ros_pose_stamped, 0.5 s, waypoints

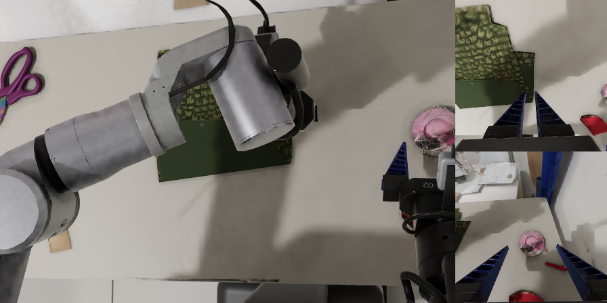R 334 -319 63, 79 -1 -62, -2 -100 -1, 103. L 376 -85 43, 0 1 -100, 4 -100 -1, 22. Camera 296 -211 839, 4 26 -96, 1 -97 -26
right_pose: {position: {x: 0.3341, y: -0.3187, z: 0.0626}, orientation: {x: 0.899, y: -0.008, z: 0.438, w: 0.000}}
right_gripper: {position: 0.1034}
left_pose: {position: {x: 0.3757, y: -0.0848, z: 0.0432}, orientation: {x: -1.000, y: -0.022, z: 0.000, w: 0.003}}
left_gripper: {position: 0.0223}

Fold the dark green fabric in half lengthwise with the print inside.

right_pose: {position: {x: 0.3341, y: -0.3184, z: 0.0627}, orientation: {x: 0.899, y: -0.009, z: 0.438, w: 0.000}}
left_pose: {position: {x: 0.3805, y: -0.0360, z: 0.0639}, orientation: {x: -0.961, y: -0.277, z: 0.002, w: 0.001}}
left_gripper: {position: 0.0272}
